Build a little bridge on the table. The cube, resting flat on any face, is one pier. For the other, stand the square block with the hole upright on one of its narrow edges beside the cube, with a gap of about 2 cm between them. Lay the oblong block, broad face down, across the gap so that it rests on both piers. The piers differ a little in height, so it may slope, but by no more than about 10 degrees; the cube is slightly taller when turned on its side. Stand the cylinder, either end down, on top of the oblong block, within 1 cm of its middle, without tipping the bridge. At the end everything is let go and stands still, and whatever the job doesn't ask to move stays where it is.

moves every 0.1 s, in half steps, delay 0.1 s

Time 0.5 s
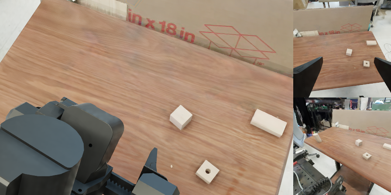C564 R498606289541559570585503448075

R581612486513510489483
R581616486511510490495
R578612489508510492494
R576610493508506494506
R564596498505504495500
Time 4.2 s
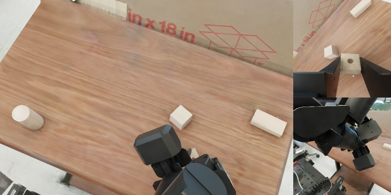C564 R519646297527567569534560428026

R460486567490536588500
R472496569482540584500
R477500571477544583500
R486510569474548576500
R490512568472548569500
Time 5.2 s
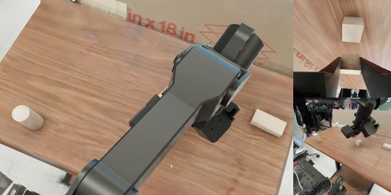C564 R512650324478589539428512432027

R501506502494508507500
hold
hold
hold
hold
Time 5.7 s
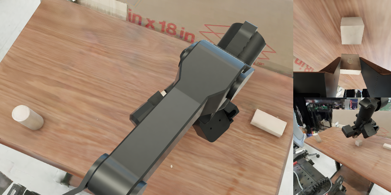C564 R512652325475590537424506435027

R500510502500502500500
R499522504498504500500
R497530503498506500500
R497528503498506500500
R500524502
R499516504
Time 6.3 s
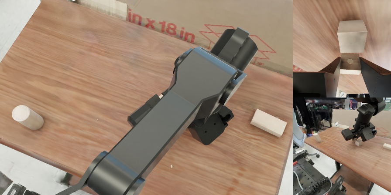C564 R511657325477590537422506437027

R500512502
R500510500
R500504500498500500525
R500504500498500500525
R498500500500500500515
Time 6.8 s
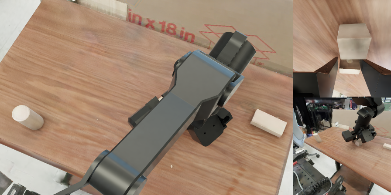C564 R512659326478591536422505438054

hold
hold
hold
hold
R503486497502502499500
R506474493
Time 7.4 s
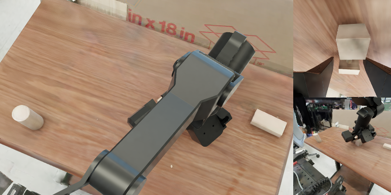C564 R511659325478590536422506438049

R511452488509488486506
R519438482514476475506
R534436477519452455516
R545442474521438443512
R562460471517430436518
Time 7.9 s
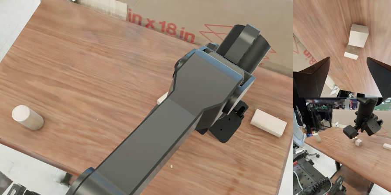C564 R518645321490589544448533421069

R574470474512432433510
R582482474504432431512
R582492476499432432500
R585502479495432433500
R587510479491432432500
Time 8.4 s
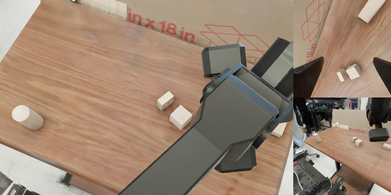C564 R538641315511586550525546415083

R584520483484434435500
R579524486482438438500
R563528492482446446500
R552532496482452455500
R534534502484464470500
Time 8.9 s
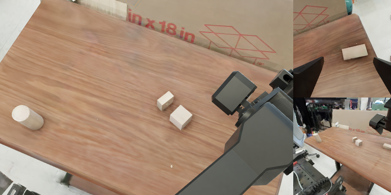C564 R556647312526583549580510440083

R522530503488474481500
R509522504494486490500
R503516503497494497500
R500508502
R500504502
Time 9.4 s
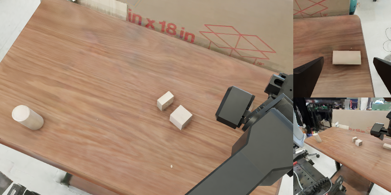C564 R559652312527584548587500450083

hold
hold
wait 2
R501510502
R503518505
R503526507
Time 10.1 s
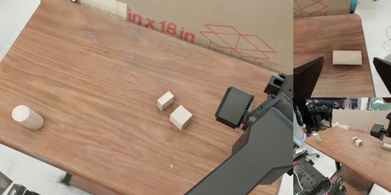C564 R559654313527584548587500450083

R504528507
R504526507
R503524507
R503516505500500500493
R503512505500500500493
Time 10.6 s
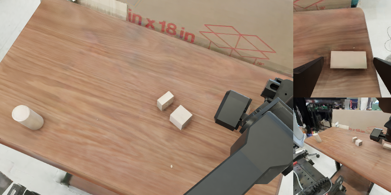C564 R560659314527584547587500450082

R503506503500500498469
R501504502500500498477
R500502502500500500485
R500502500500500502494
R500500500500500500494
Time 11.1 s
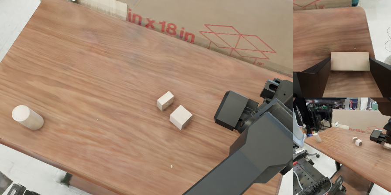C564 R560660315527584548587500450056

R500500498500500500494
R498500500500500500504
hold
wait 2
R494488499500504500500
R487474501500510498500
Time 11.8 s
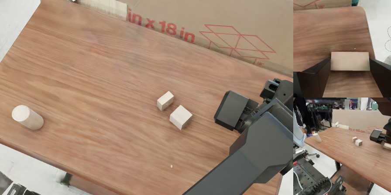C564 R560660314527584548586501450056

R454460502500516502500
R425454503499520504500
R390456505499524504500
R372456505499528504500
R367462506501526502500
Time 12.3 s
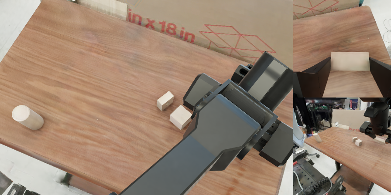C564 R539649315534585540576501435056

R369466507502522499500
R385478510505516497500
R399488511504514499500
R437504514502512499500
R463518516500510500500
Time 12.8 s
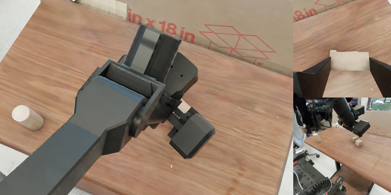C564 R512644318541584536565501424056

R491518512500508500500
R500512508
R505502503
hold
hold
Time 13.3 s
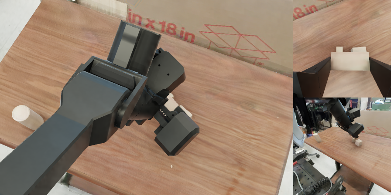C564 R511647320542584534562501422056

hold
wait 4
R505508505
R510518509
R512522509
R512520509
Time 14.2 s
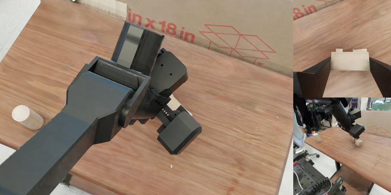C564 R513649321542584535562501422056

R511518507
R507512506
R505508503
R503506503
R502502500498500500525
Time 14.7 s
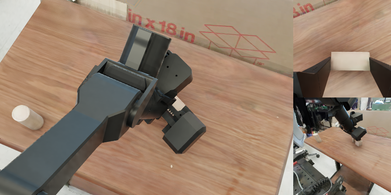C564 R515653322542584535562501422056

R502502500498500500525
R500500500500500500516
hold
hold
hold
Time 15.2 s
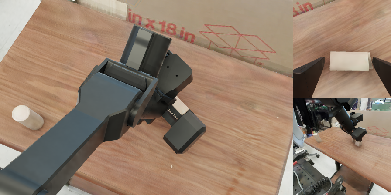C564 R515653322542584534563500422080

hold
R497486497502498499500
R489478493503496497500
R466460486506488493500
R445448479506482491500
R414450474504472491493
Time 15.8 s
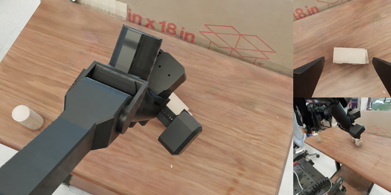C564 R511647320543581539567500425080

R390458470504466491493
R376470469504460491488
R375478471505458489493
R373484472505454489495
R371490474505454489500
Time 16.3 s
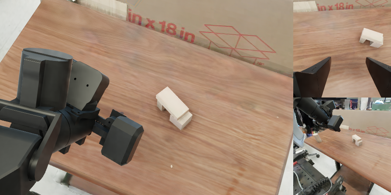C564 R483637313535576555587496451061

R376496477504454491500
R379500480504454491500
R394508486502460492500
R408516491500464492500
R440524500495476495500
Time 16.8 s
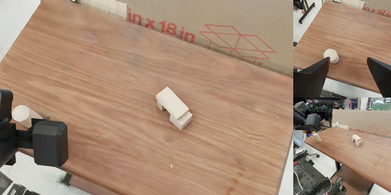C564 R453636309516572568599490487062

R465526508495486497500
R488522509495494497500
R494516507
R499506504
hold
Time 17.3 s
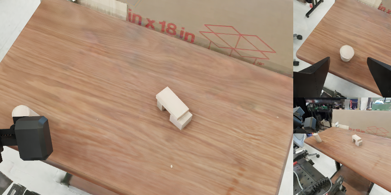C564 R447641310512573567599487497062

hold
hold
R504514507
R505528515
R507540522499500498500
R509544525
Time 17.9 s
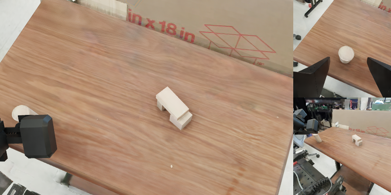C564 R448646313513574567599486496062

R507540522
R504536519
R503526515500500498492
R502518511500500498492
R502510509500500500465
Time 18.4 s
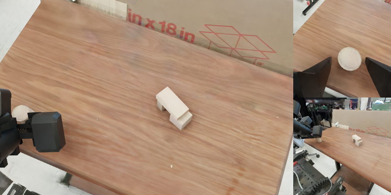C564 R449654317513574566599485497051

R501508504500500500470
R500502502500500500480
R500500500500500500495
R500502500500500500494
R500502498500500500494
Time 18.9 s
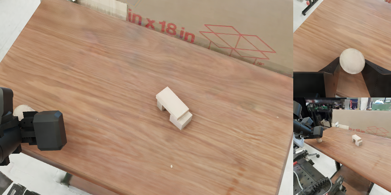C564 R449654318513574566599485496028

R498500500500498500504
hold
R506488499502502500500
R514474501504504501500
R545460502506512499500
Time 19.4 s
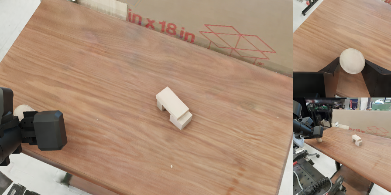C564 R450652318514573567599485496028

R573448505508518500500
R606448504506526499500
R626446505506532499500
R636448505504534501500
R638452505502534500500
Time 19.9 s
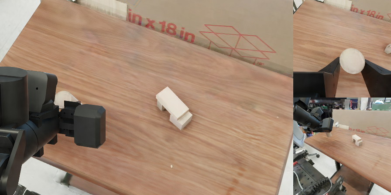C564 R473641319528570566596485475028

R636462507502530500500
R632468508500528500500
R615480508500524502500
R601492507498520501500
R570510508495514503500
